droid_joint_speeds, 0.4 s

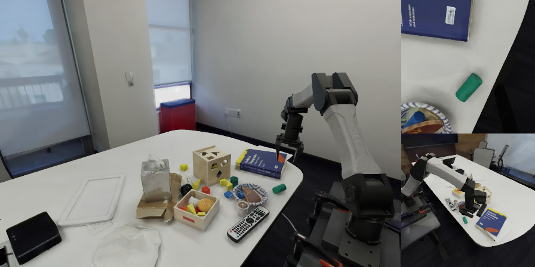R joints -51 138 110 -60 -5 21, 288 -312 163, 8 4 -100, -95 -30 -8, 62. Camera 42 539 602, 61 -71 -36, -76 -65 -2

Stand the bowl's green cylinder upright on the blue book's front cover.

[-0.08, 0.16, 0.09, -0.08, -0.02, 0.56, 0.16]
